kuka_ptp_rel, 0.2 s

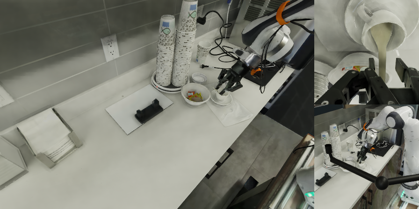R joints 32 13 -45 -134 58 131 -124, 516 -22 81, 18 49 -85, -93 36 1, 39. Camera 269 607 620, 50 -43 -75, -63 -78 3

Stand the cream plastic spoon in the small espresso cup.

PTP_REL {A1 -0.06, A2 -0.13, A3 0.12, A4 -0.24, A5 0.47, A6 0.40, A7 -0.50}
GRIP(40.4)
